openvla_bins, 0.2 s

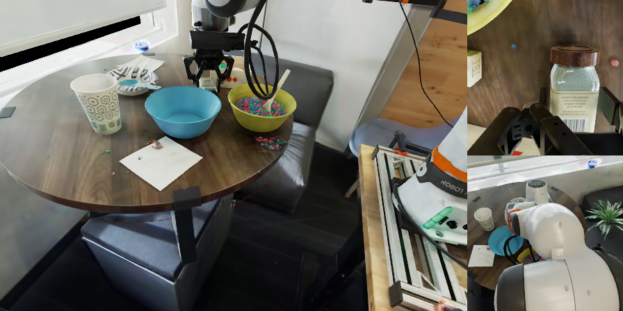R -76 -197 725, -9 77 63, -96 10 -25, 57. Camera 359, 9 -75 -65

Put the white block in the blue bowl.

128 128 128 128 129 129 171
